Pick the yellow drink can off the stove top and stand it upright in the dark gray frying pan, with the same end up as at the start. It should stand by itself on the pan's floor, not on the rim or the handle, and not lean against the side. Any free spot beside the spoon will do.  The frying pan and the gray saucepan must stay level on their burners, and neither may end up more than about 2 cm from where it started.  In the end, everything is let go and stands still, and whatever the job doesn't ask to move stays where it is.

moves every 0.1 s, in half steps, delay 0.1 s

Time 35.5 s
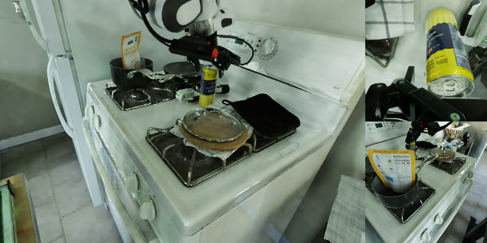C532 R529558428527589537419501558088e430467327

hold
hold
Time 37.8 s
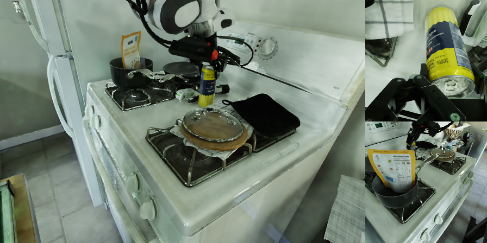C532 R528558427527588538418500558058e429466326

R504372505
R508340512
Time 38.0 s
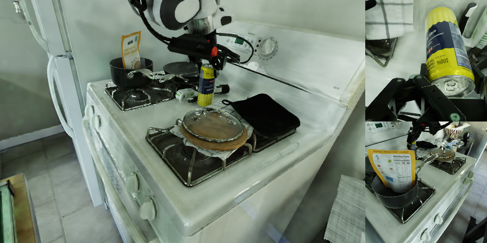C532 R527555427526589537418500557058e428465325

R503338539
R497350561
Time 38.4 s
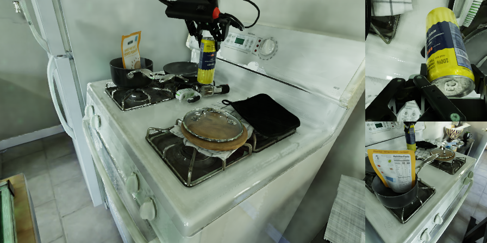C532 R525533429526589537418500557058e424463321

R493462610
R497484618
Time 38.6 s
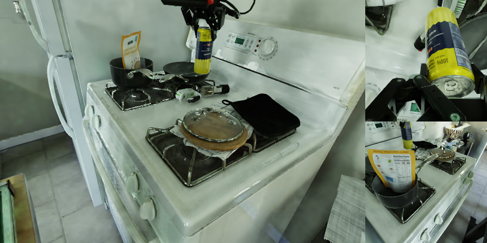C532 R521527434526589537418500557058e424463322

R500494623
R500498623
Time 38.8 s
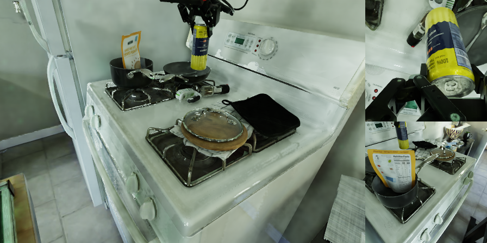C532 R519527441526589537418500557058e425464326

R500508623
R499516619
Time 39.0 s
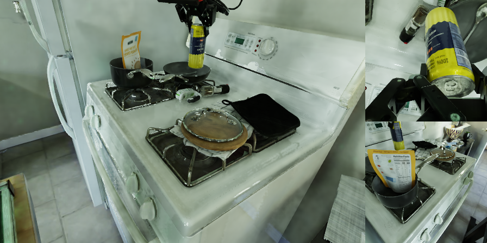C532 R517527447526589537418500557058e426467330

R501522612
R509516589
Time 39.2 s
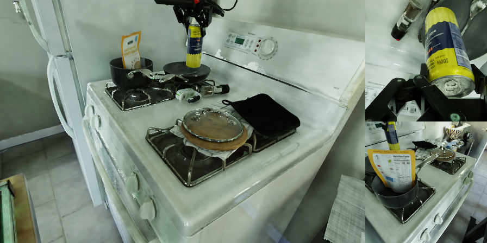C532 R515529454526589537418500557058e427469334

R514522569
R518524553
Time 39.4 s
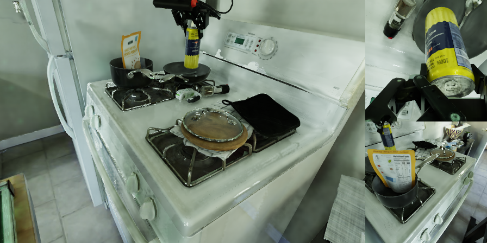C532 R514532458526589537418500557058e428472337

R519526542
R518524541505502496490
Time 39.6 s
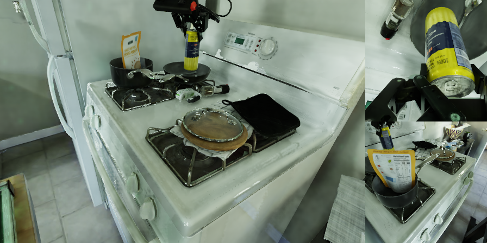C532 R514535460526590536418500557058e428473338

R517518543507502496490
R515514544507502496490
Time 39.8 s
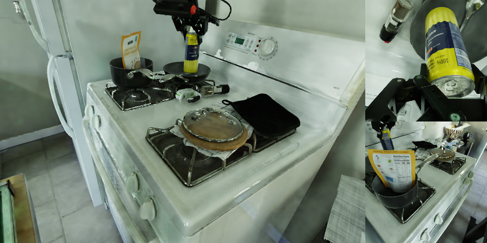C532 R514537460525590535418501557058e429474339

R515510544509502495490
R514510542509502495490
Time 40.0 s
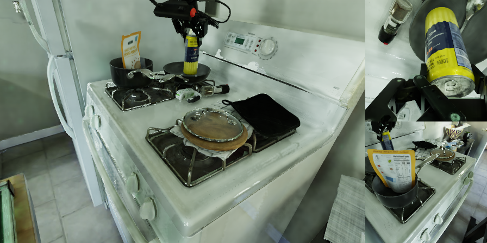C532 R514539460525590535418501558058e429475340

R516510541509502495490
R516510539509502495490
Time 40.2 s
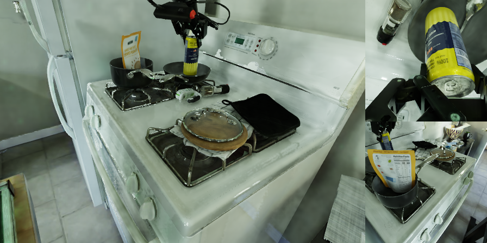C532 R514540461525590535418501558058e429475340

R515504537509502495490
R514500535509502495490
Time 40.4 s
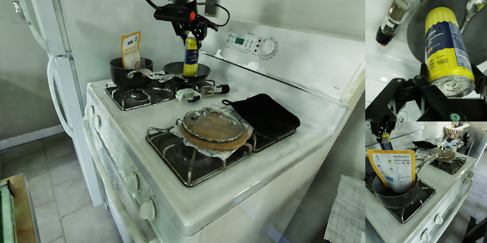C532 R514541462525590535418501558058e429476341

R514496533507500496490
R513494532507500496490
